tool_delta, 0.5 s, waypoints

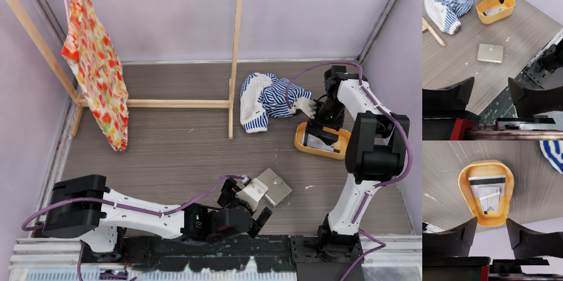R 362 882 530, -3 100 6, 33 -5 94, 72. L 86 844 276, 61 48 63, 72 -1 -69, 87. Camera 960, -2 87 50, 100 3 0

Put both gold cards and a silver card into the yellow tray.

R502501433499499500515 L500500500500500500501
